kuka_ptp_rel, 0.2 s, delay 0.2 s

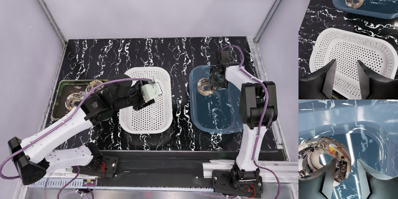R joints 11 122 87 -30 6 13, 456 -220 28, 42 -2 -91, -5 -100 -1, 41. L joints -44 58 56 -27 4 27, 238 86 263, 59 -65 -49, -81 -45 -37, 40. Camera -161 -2 973, 47 10 -88, 13 -99 -4

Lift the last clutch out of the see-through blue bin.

R: PTP_REL {A1 0.35, A2 -0.31, A3 0.76, A4 -0.07, A5 -0.20, A6 0.02}
R: GRIP(0.0)
L: GRIP(40.9)
